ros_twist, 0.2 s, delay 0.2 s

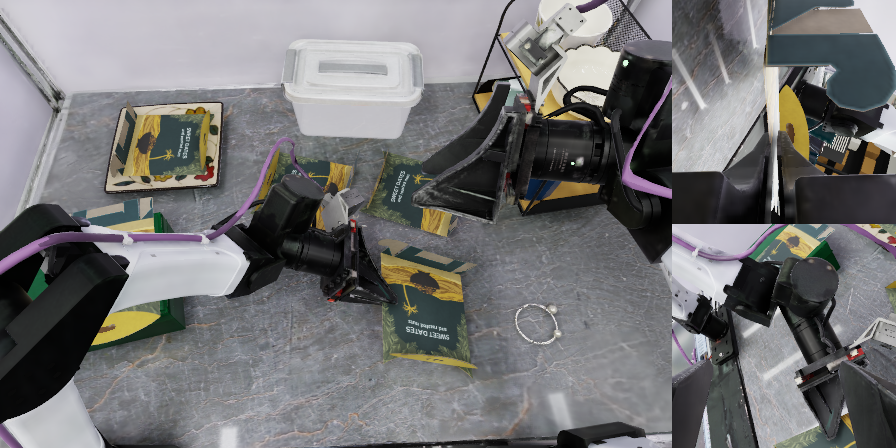R 271 -103 324, 21 97 -14, 82 -25 -52, 84. L 226 -77 94, -4 -89 -45, 2 -45 89, 2. Camera -2 -8 707, 49 1 -87, 0 -100 -1

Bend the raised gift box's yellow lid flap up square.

right_twist: {linear: {x: 0.006, y: -0.015, z: 0.001}, angular: {x: -0.02, y: 0.17, z: -0.05}}
right_gripper: {position: 0.084}
left_twist: {linear: {x: 0.000, y: 0.000, z: -0.038}, angular: {x: -0.01, y: 0.01, z: -0.01}}
left_gripper: {position: 0.000}
